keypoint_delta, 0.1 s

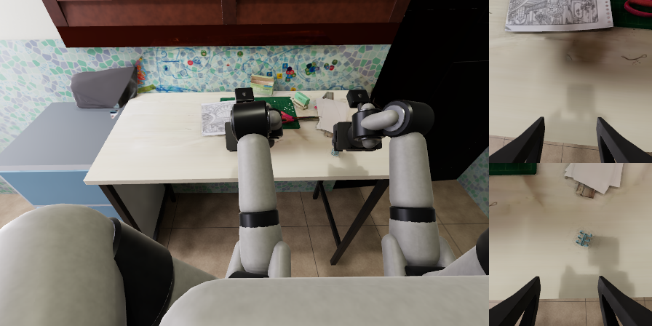R 266 428 497, 0 77 64, 100 0 1, 51. L -2 418 496, -8 74 67, 99 0 11, 45. Base. Camera 542, 0 71 70, 100 1 0

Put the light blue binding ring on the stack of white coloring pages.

R500500500495500500504500500 L500500500504500501495500499 B510499500
